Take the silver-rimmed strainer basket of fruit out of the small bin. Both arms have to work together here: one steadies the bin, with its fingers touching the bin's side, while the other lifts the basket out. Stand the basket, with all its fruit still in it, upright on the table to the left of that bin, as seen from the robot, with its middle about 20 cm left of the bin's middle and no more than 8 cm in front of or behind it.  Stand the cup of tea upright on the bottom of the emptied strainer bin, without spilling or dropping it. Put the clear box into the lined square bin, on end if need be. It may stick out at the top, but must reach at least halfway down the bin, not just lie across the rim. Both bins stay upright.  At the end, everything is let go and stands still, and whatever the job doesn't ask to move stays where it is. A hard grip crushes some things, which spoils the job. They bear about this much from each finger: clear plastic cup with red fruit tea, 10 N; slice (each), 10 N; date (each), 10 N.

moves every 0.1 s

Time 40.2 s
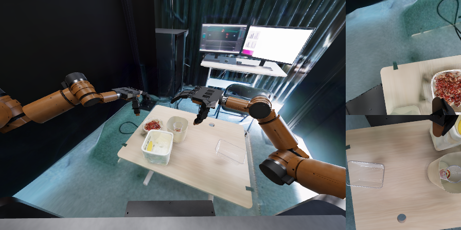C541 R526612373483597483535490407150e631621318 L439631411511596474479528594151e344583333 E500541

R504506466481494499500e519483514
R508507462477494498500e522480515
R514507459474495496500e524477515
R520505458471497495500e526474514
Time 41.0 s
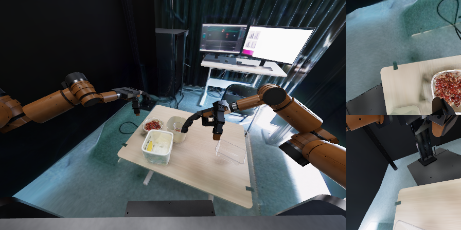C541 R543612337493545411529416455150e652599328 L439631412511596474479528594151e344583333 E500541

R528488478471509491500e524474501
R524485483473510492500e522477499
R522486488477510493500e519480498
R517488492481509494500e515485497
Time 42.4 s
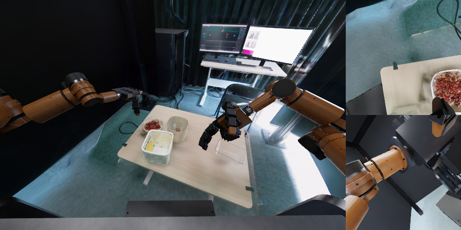C541 R557606327473487405505401512150e665586327 L439631412510596474479528594151e344583333 E500541

R514519493472510488500e507496496
R518522495465514484500e509495495
R522525498460518480500e510494494
R525528504456522478500e511494493
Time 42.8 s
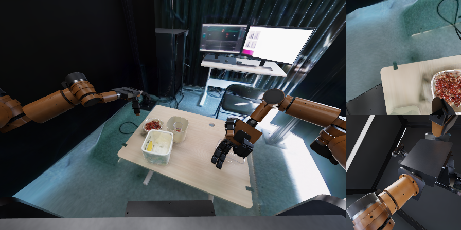C541 R566616326442450435491425566150e668584324 L439631412510596474479528594151e344583333 E500541

R528530511455525477500e511494492
R534533516454527475500e511494492
R539536520455529474500e512494491
R545539521458529475500e512495491
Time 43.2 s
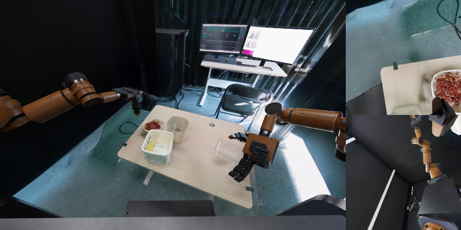C541 R581630334409459506512488599150e673582321 L439631412510596474479528594151e344583333 E500541

R550539520461528477500e511496491
R553537518465526478500e510497491
R553533514470524481500e509497492
R549527510475521484500e509497492
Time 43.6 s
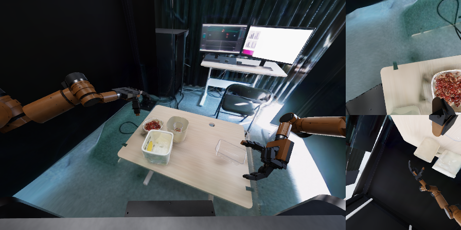C541 R604645341415505553552527581150e678580317 L439631412510596474480528594151e344583333 E500541

R543521506480517487500e507499494
R532515503486512491500e505499495
R519508501492507495500e502500498
R507503501498502499500e501500500
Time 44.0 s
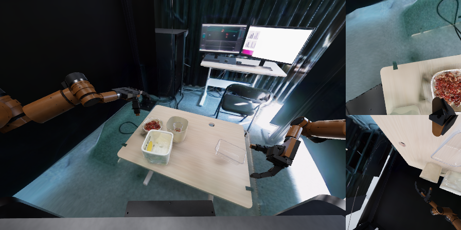C541 R615651343426525563567533566150e680579315 L439631412510596474480528594151e344583333 E500541

hold
hold
hold
hold
R489513506499501500500e490509508
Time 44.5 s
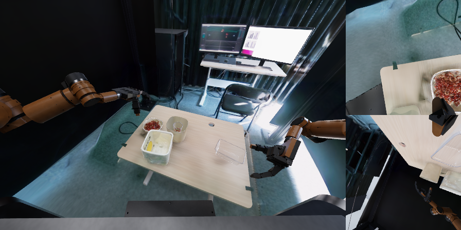C541 R615652344426525563567534566150e678581316 L439631412510596474480528594151e344583333 E500541

R469536516e469528521
R466539515e465531521
R483519505e482515509
R497504500
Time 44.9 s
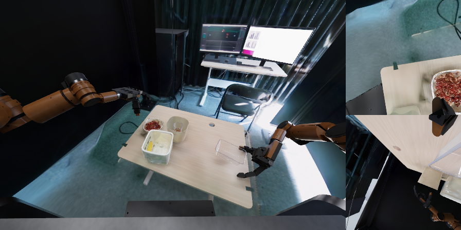C541 R605663348426525563568534565150e669589322 L439631411511596474479528594151e344583333 E500541

hold
hold
hold
R500500498501499499474
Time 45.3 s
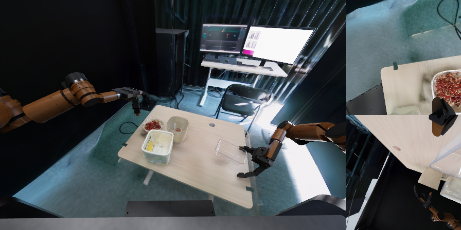C541 R605663348426526563568533566137e669589322 L439631412510596474480528594151e344583333 E500541

R499500496501499499474
R498499496501500500476
R497500495500500500476
R497500496500500500480
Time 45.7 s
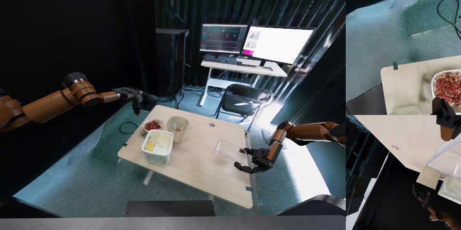C541 R604663346426525562567533566094e671587321 L439631412510596474480528594151e344583333 E500541

R499500497500500500480
R500500499
hold
R500480500
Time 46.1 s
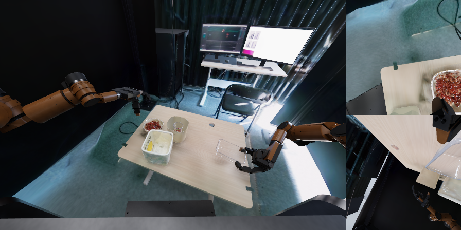C541 R604661345426526562567533566081e672586320 L439631412510596474479528594151e344583333 E500541

R500460500
R487456504
R474459507e509488493
R471459508e505494495
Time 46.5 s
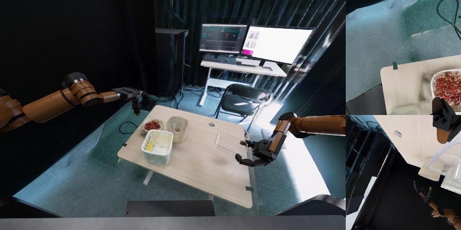C541 R596644347427527562568533566082e678578318 L439631412510596474480528594151e344583333 E500541

R471460507
R484477504
R497494501
hold
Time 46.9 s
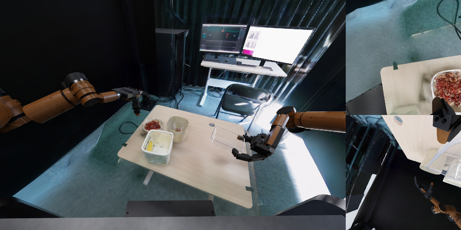C541 R591636348426526562567533566082e678576318 L439631412510596474479528594151e344583333 E500541

hold
hold
R498500499501499501500e499501501
R492500497505496502500e497502502
R484501495509493503500e495504504
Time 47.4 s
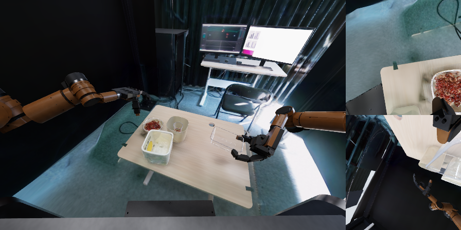C541 R588636347423520560564530571082e677577319 L439631412510596474479528594151e344583333 E500541

R476500491512490505500e492506506
R469499487516487507500e490508507
R464498484520484509500e488509508
R460496481524481511500e486511509
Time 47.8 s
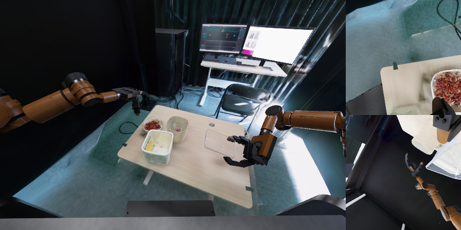C541 R574635341410494543542513590082e672580322 L439631412510596474479528594151e344583333 E500541

R457493477527480514500e484513509
R455491473529478517500e483514509
R455489470531476519500e480516510
R456486469534475521500e479517509
